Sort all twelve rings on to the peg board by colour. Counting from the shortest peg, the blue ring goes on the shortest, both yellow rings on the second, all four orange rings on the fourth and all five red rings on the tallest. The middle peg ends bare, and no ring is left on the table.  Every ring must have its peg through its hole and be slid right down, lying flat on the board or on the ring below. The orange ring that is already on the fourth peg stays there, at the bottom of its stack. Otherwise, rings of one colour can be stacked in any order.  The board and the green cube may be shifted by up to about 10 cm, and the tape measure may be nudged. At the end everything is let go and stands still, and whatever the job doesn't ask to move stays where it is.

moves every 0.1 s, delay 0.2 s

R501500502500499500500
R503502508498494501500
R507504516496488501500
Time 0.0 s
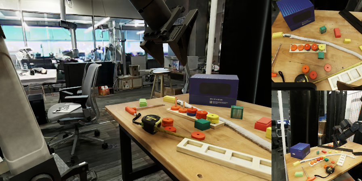C511 R525507364560568542557501418074

R512510526494480502500
R514520536491472504500
R514526544491464504500
R514528552492459502500
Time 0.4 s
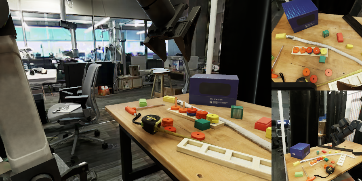C511 R529506370555569548566499425074

R513530557494454501500
R512533561497451499500
R511538562500450498500
R507541561503451498500
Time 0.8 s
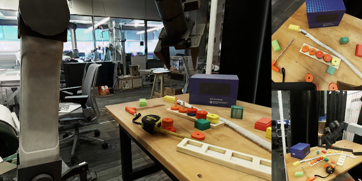C511 R537514386532573561590497456074

R504542560506452498500
R501542557509455497500
R499540553511459496500
R495537546511464497500
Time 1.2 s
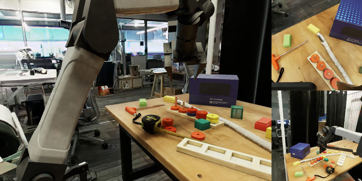C511 R542526403503570571600496499074

R493533539511469498500
R493527531510475498500
R493521522508482499500
R493515514504489500500
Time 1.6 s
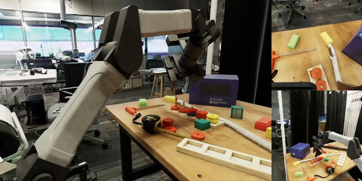C511 R542535415483562576596492528074

R493512509502493501500
R494511507501495501500
R494513505500496502500
R495514505499496502500
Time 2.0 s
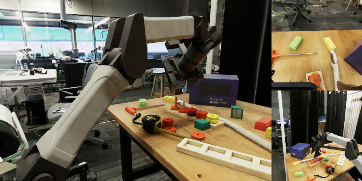C511 R542535417479559578593488534074

R495514504499497502500
R496514504498497502500
R496512502498498502500
R498509501
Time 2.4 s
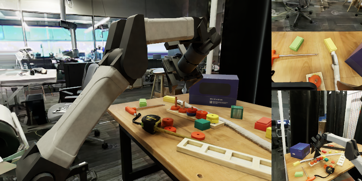C511 R541536418477559578592488537074

R500503500
hold
hold
R498510502498501502486
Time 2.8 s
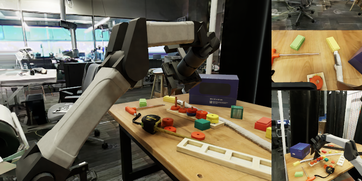C511 R540539419475559577592490538074

R496520506497501504486
R495521506497501505500
R495528503495501507494
R498530500494501507488
R500529499495502506500
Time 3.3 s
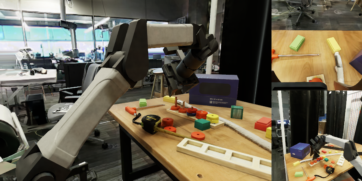C511 R539542421474560576592491539050

R500520498496502505500
R500513498497502503500
R500513498497502503500
R500515498497502504500
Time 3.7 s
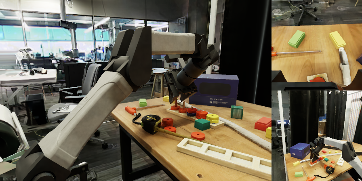C511 R539548421471561574592496539049

R500518498496502504500
R500519498496502504500
R500518498496502504500
R500515498497502504500
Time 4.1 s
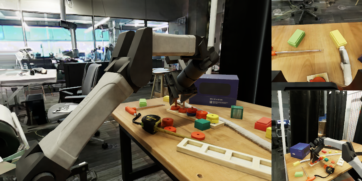C511 R539551421470561573592498539049

R500512498497502503500
R500509498498501502500
R500507498498501502500
R500507498498502502500
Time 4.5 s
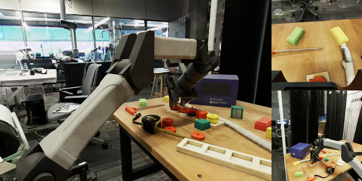C511 R539553421469562573592500539049

R500506498498502502500
R500505498
R500504498
R500504498
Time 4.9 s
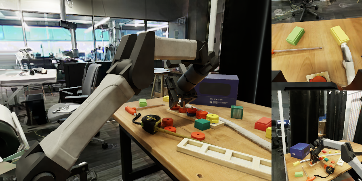C511 R539553421469562572592501538049

R500503499
hold
hold
hold
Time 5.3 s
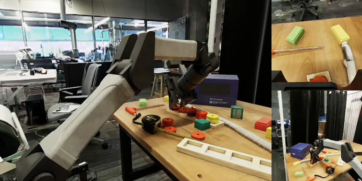C511 R539554421469562572593502538049

hold
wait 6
R500501499499500500469
R500502499499500500469
R499501498499500500483
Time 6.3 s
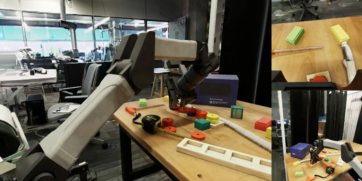C511 R539554421470562572593501538036

R500501498499500500487
R500495498500500499487
R499489499501500498487
R499479499503500497490
R499469499504500495490
R500460499505500493490
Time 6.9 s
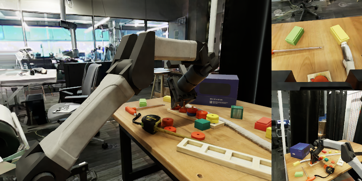C511 R539554421470562572593502538033

R499451499507500492490
R498442501510499490490
R497435502512499490490
R497438502512498491490
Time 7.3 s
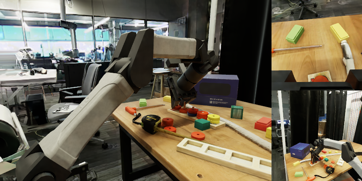C511 R539551419472564571593500537033

R497446503511498492490
R497454503510498493490
R497456503509498493490
R497456503509498493490
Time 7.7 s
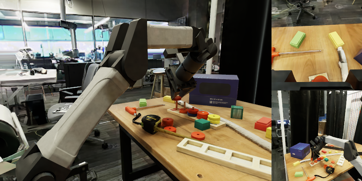C511 R539544419475563574593494536033

R497456503510498493490
R501459497510496492490
R504463490509494490490
R507472485509492489490
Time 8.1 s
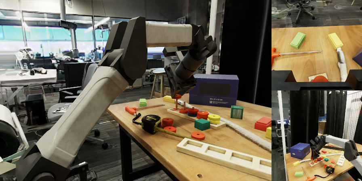C511 R539542419476562574593492537033

R511477485509491488490
R513479484509492489490
R512482486508493490490
R510485488507494491490
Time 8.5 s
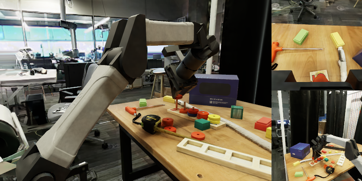C511 R540542414474563573589487543033

R508487490506495493490
R507485494506496494490
R506484497507496495490
R505487498506496496490
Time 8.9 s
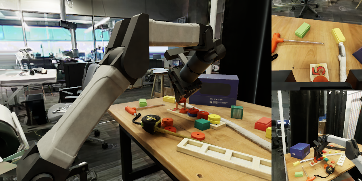C511 R542544411473564572587484546033

R506489498506497497490
R507489500507498497490
R506489501507498497490
R505489502506498498490
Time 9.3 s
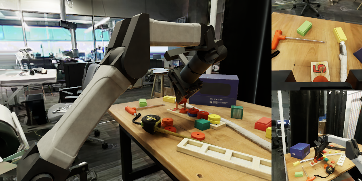C511 R542544409472564572586483548033

R505487502506499498490
R505487503506499498490
R505487503506499498490
R505487503506499498490
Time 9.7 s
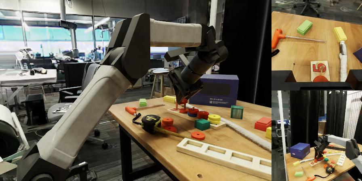C511 R542545409472564572586483549033

R504488503505499498490
R503489504504499498490
R502492503503499498490
R500497502
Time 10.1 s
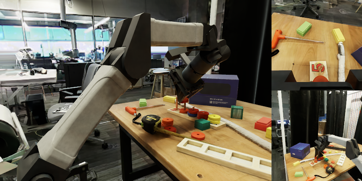C511 R543543410472561574585480549033

hold
hold
hold
R501501497498501499490
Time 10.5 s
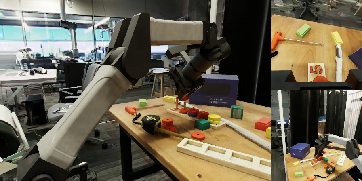C511 R543542410472560575585479549033

R502501495496502498490
R502504495496502499490
R502505496496501499490
R501506497497501500490
R501508497497501501490
R500510497497501501490
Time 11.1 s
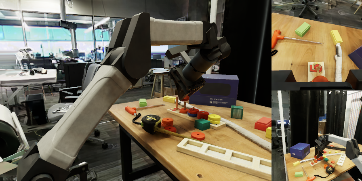C511 R544542410473562574585478549033

R500511497496501502490
R500512497496501502490
R500511497496501502490
R500510497497501502490
R500509497497501502490
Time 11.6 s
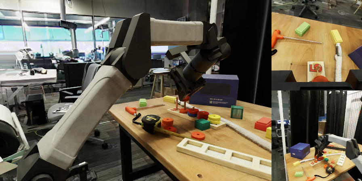C511 R544543410473562574585479549033

R500509497497501502490
R500508497497501502490
R500506498
R500502499
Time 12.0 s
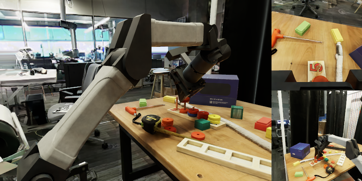C511 R544544409473563573585480549033

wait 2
R500500500
R500500501501500500490
R501500502
R501500502
R501500502
R502500503
R502501503
R501501502
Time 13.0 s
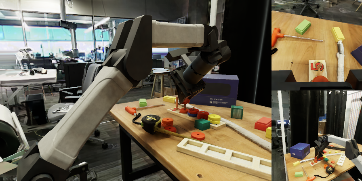C511 R544545409473563573585481549033

R500502501
R500503501
R500503501
R500504501
R499503501
R499504501
R499503501
R499504501
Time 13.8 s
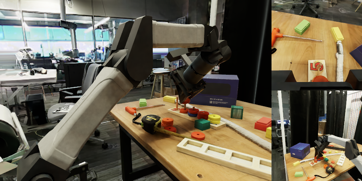C511 R545545410473563573585480548033

R498504500
R498504500
R498504499
R498504499
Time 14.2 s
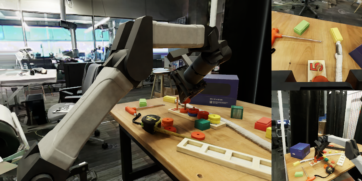C511 R545545410473561574585480548033

R498503498
R499503498
R499503498
R500502498
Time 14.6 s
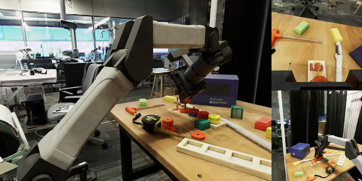C511 R545545410472560575585480548033

R501502497
R500501498
R500499500500500500490
R500499500
R499499499
R500499500
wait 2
R501499501
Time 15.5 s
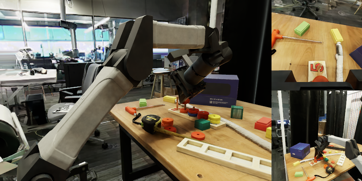C511 R545545410472560575585480548033

R502499501
R503499502501500499490
R503500502
R502501502
R502502501
R501503501
R501503501
R501503501
R501503501
R501502501
R501499503
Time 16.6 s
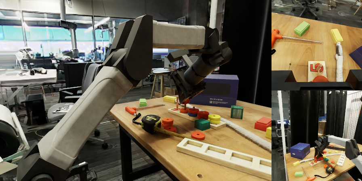C511 R545546409473562574586480548033

R500497504
R500496503
R500497503
R500497503
R500497503
R499497503
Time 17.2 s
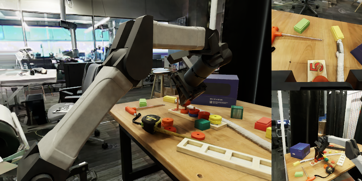C511 R545546409473562574586480548033

R499497503
R499497503
R499497502
R499497502
R500497501
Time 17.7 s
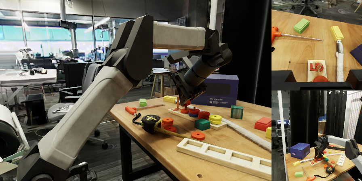C511 R545546410473561574585480548033

R500498501
R500498500
R500498500
hold
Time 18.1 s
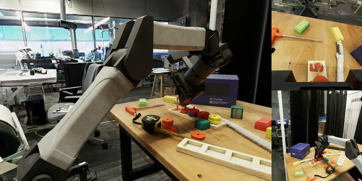C511 R545546410472561574585480548033

R501500500499500500490
R501503499498500501490
R501504499498502503490
R501505500497505504490
R501505500496508507490
R501506499495511510490
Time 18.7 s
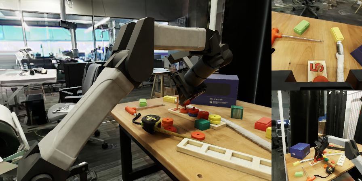C511 R545546410472560574586482547033

R501507498494512511490
R501507498494512512490
R500510498494509509490
R501511498495506506490
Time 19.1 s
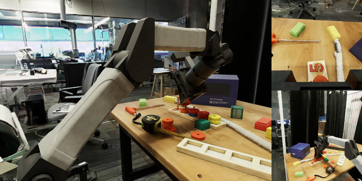C511 R545547411474560576592491539033

R502510498496504503490
R502508498497502502490
R502509498497502501490
R502509498497501501490
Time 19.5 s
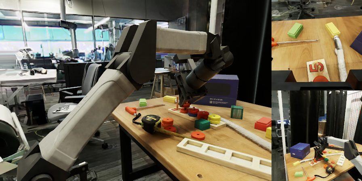C511 R545549411473560575594497535033

R501507498
R502506498
R502504497
R502502498
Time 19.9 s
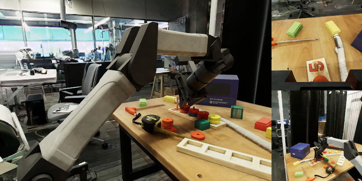C511 R545551411473560575594499535033

R501501498
R501500498
R501500498
R501500498
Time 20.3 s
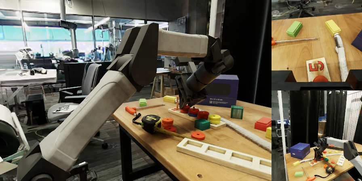C511 R545551411473561575594499535033

hold
hold
hold
hold
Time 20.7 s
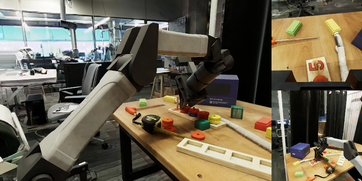C511 R545552410473562574594499535033

hold
R500499500500500500518
R500499500500500500518
R500499500500500500515
